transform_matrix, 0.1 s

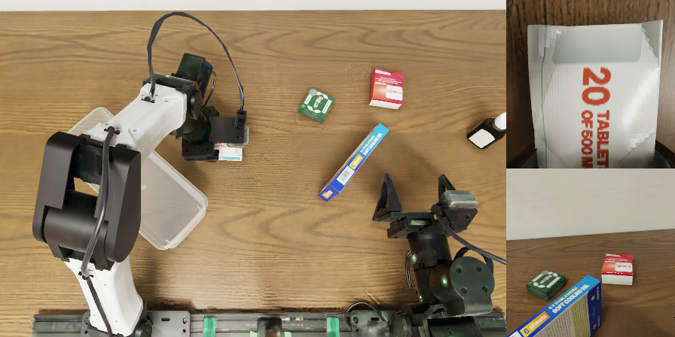R 244 -242 186, 100 3 -8, 2 -99 -10, 94. L 371 123 33, 4 -21 -98, -100 -1 -4, 52. Camera 61 34 787, 33 0 -95, 0 -100 0
right matrix: 0.083 0.020 0.996 0.244 -0.099 -0.995 0.028 -0.242 0.992 -0.101 -0.081 0.186; gripper: 0.094
left matrix: 0.007 -0.999 0.038 0.371 -0.978 -0.015 -0.210 0.123 0.210 -0.036 -0.977 0.033; gripper: 0.052

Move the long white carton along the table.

right matrix: 0.083 0.020 0.996 0.244 -0.099 -0.995 0.028 -0.242 0.992 -0.101 -0.080 0.186
left matrix: 0.008 -1.000 -0.007 0.359 -0.980 -0.007 -0.201 0.129 0.201 0.009 -0.980 0.017; gripper: 0.049
